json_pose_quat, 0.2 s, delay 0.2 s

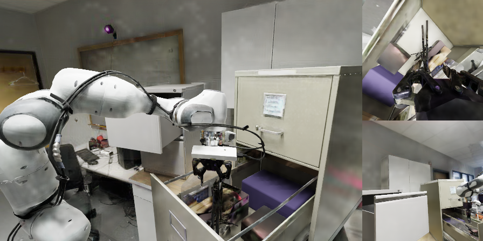R 397 -317 365, -5 2 -100, -37 93 3, 62. Camera -150 -576 768, 80 55 -25, 56 -83 -4
{"arm": {"position": [0.397, -0.317, 0.365], "rotation": [0.023, 0.187, -0.982, -0.012], "gripper": 0.062}}

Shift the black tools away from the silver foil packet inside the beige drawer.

{"arm": {"position": [0.405, -0.335, 0.367], "rotation": [0.025, 0.177, -0.984, 0.003]}}
